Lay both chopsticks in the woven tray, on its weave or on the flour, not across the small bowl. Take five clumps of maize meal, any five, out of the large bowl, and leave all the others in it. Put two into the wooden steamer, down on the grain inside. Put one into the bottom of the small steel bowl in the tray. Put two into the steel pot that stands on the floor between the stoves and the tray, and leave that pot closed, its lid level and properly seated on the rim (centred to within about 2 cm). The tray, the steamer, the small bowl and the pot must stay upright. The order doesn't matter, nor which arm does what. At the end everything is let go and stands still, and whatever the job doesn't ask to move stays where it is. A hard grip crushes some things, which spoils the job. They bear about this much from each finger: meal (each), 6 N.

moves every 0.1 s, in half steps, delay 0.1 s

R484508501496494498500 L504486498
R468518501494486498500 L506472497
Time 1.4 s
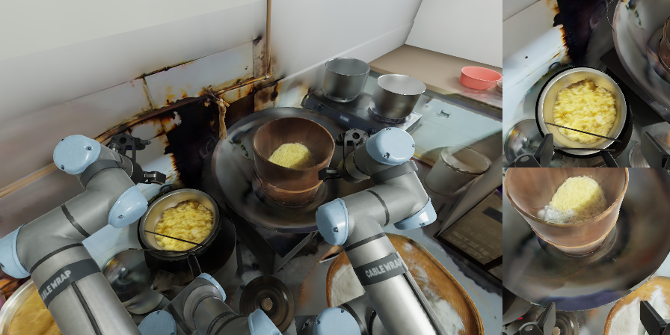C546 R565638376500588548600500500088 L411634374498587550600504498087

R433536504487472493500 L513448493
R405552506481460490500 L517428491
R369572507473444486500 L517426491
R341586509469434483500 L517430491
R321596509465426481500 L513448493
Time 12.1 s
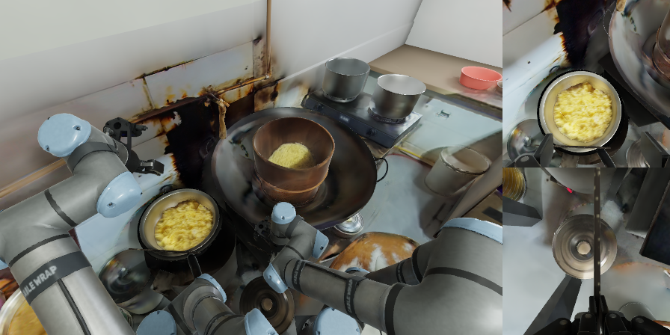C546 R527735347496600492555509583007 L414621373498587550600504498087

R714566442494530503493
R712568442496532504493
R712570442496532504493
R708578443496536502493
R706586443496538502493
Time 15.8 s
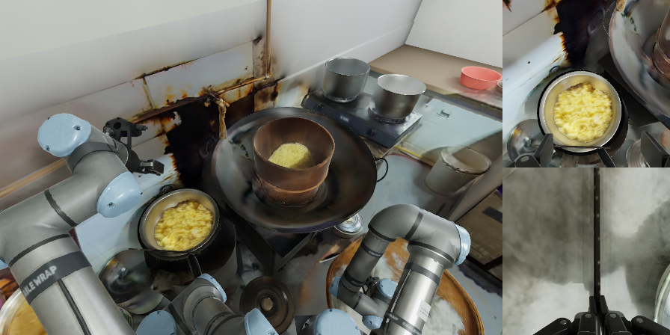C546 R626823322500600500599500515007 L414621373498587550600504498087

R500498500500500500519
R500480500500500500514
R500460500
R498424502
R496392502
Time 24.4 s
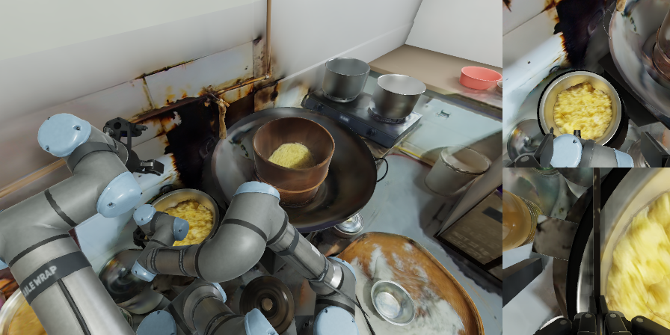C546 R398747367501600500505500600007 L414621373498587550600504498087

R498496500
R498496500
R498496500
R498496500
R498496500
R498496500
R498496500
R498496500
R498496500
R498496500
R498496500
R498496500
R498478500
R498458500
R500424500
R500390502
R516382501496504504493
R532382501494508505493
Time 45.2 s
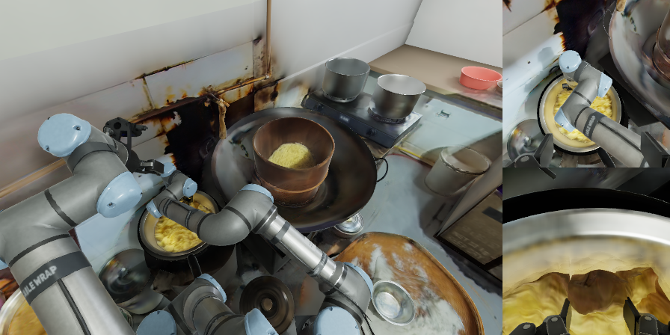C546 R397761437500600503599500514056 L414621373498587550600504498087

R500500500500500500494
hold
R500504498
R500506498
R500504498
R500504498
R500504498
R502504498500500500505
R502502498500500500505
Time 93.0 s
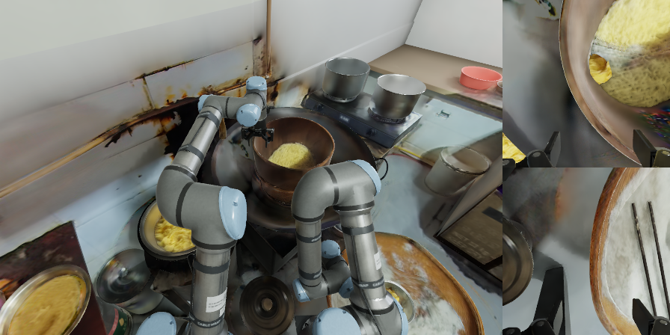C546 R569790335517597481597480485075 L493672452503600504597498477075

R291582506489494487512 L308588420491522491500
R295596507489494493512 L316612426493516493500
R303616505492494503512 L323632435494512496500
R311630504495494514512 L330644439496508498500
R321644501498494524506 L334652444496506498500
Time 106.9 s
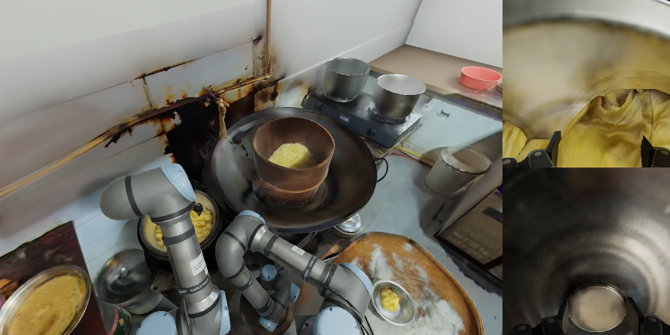C546 R509857336498598479600500492063 L412765426508600497592491461076

hold
L500500502500500500495
L500500500500500500495
L500500500500500500495
hold
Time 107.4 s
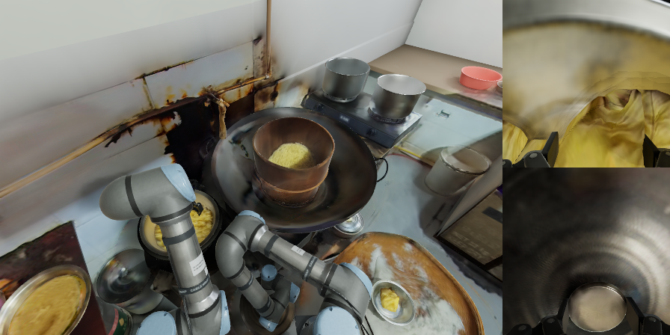C546 R509857336498598479600500492063 L412764427508600497592491461074

hold
hold
L500500500500500500505
L500500500500500500505
hold
hold
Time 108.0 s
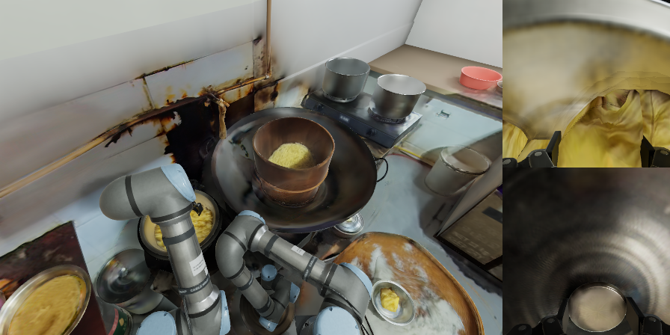C546 R509857336498598479600500492063 L412764427508600497592491461078

L500500500500500500495
L500500500500500500495
L500500500500500500495
hold
hold
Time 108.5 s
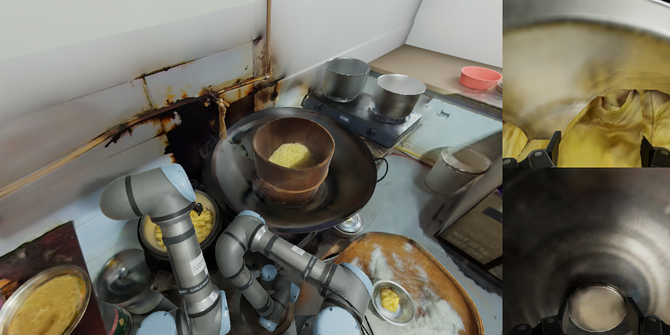C546 R509857336498598479600500492063 L412764427508600497592491461073

hold
L500500500500500500505
L500500500500500500505
hold
hold
L500500500500500500495
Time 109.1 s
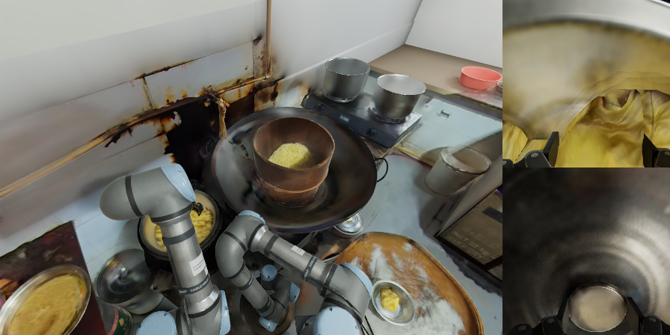C546 R509857336498598479600500492063 L412764427508600497592491461078

L500500500500500500495
L500500500500500500495
hold
hold
hold
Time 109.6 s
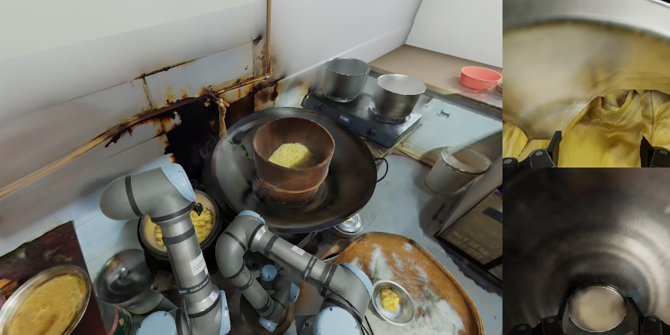C546 R509857336498598479600500492063 L412764427508600497592491461073

L500500500500500500505
L500500500500500500505
hold
hold
L500500500500500500495
L500500500500500500495
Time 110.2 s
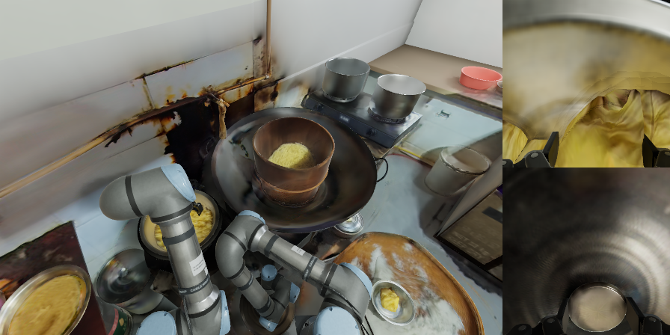C546 R509857336498598479600500492063 L412764427508600497592491461078

L500500500500500500495
hold
hold
hold
L500500500500500500505
L500500500500500500505
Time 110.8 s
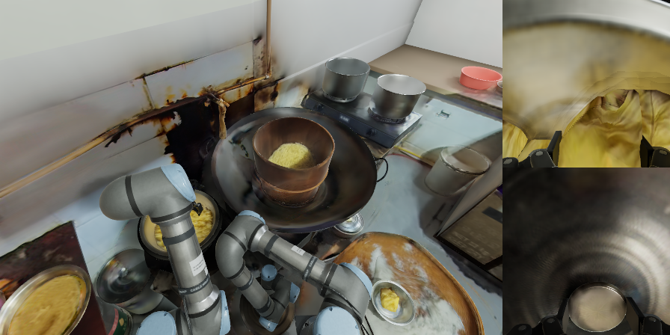C546 R509857336498598479600500492063 L412764427508600497592491461072

hold
hold
L500500500500500500495
L500500500500500500494
L500500500500500500494
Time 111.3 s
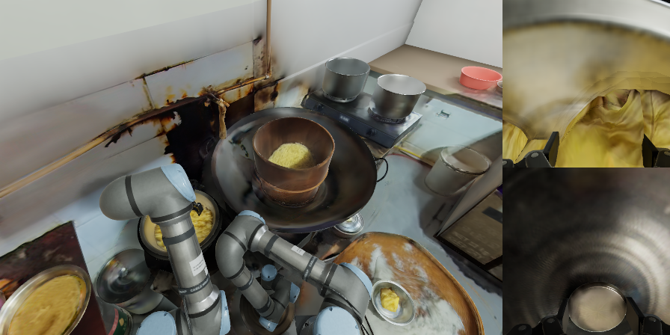C546 R509857336498598479600500492063 L412764427508600497592491461077

hold
hold
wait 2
L500500500500500500505
L500500500500500500505
hold
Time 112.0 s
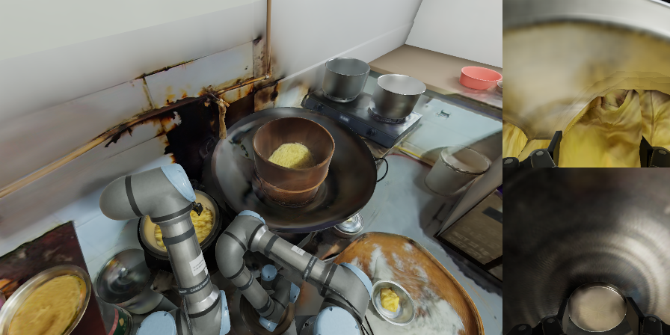C546 R509857336498598479600500492063 L412764427508600497592491461072

hold
L500500500500500500495
L500500500500500500495
L500500500500500500495
hold
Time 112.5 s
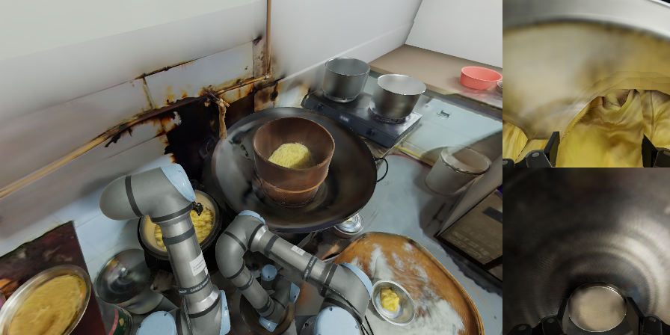C546 R509857336498598479600500492063 L412764427508600497592491461072

hold
hold
L500500500500500500505
L500500500500500500505
hold
hold
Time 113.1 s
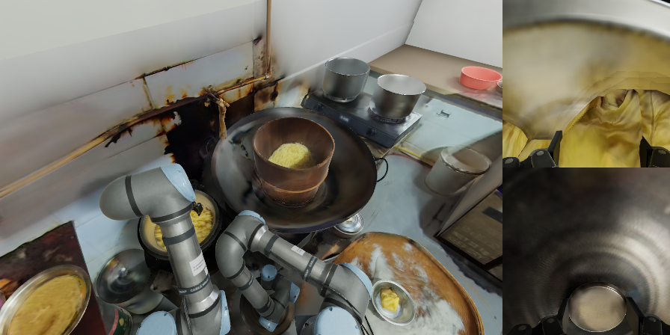C546 R509857336498598479600500492063 L412764427508600497592491461076

L500500500500500500495
L500500500500500500495
L500500500500500500495
hold
hold
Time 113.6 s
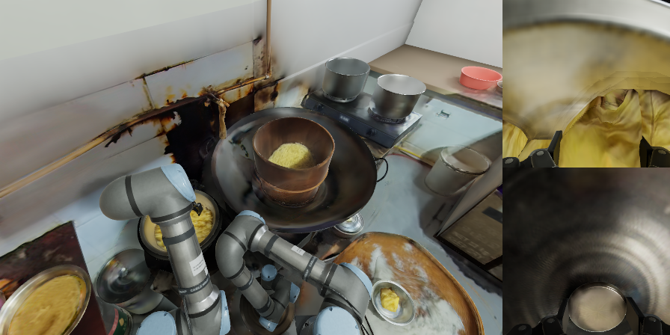C546 R509857336498598479600500492063 L412764427508600497592491461071

hold
L500500500500500500505
L500500500500500500505
hold
hold
L500500500500500500495
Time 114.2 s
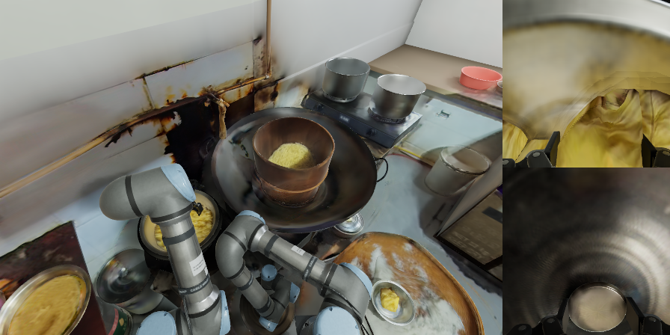C546 R509857336498598479600500492063 L412764427508600497592491461076

L500500500500500500494
L500500500500500500494
hold
hold
hold
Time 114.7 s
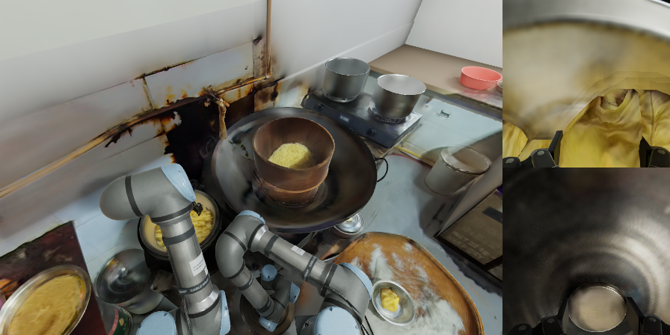C546 R509857336498598479600500492063 L412764427508600497592491461070

hold
L500500500500500500505
L500500500500500500505
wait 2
L500500500500500500495
L500500500500500500495
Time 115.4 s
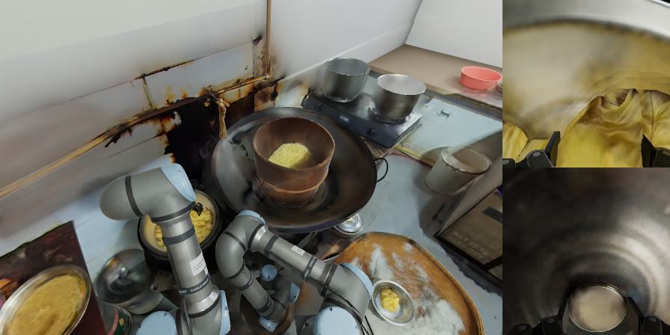C546 R509857336498598479600500492063 L412764427508600497592491461075

L500500500500500500495
hold
hold
hold
L500500500500500500505
L500500500500500500505
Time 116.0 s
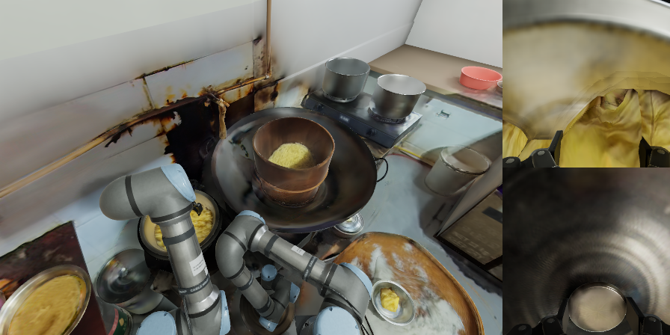C546 R509857336498598479600500492063 L412764427508600497592491461070

hold
hold
L500500500500500500495
L500500500500500500494
L500500500500500500494
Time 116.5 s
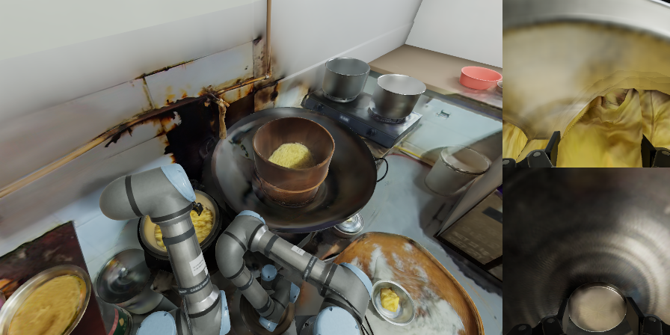C546 R509857336498598479600500492063 L412764427508600497592491461075

hold
hold
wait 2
L500500500500500500505
L500500500500500500505
hold
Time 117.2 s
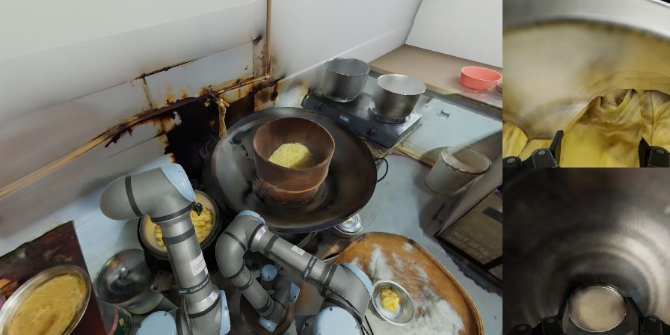C546 R509857336498598479600500492063 L412764427508600497592491461072

hold
L500500500500500500495
L500500500500500500495
L500500500500500500495
hold
